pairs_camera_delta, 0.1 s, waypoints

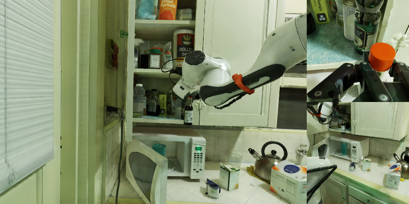R 194 -10 877, 14 42 90, 98 4 -17, 32. Camera 516, 4 -100 -5

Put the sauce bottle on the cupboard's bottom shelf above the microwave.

position x=-79 y=-36 z=+58 rotation rx=+1.1 ry=-3.0 rz=-0.5 grip=-23
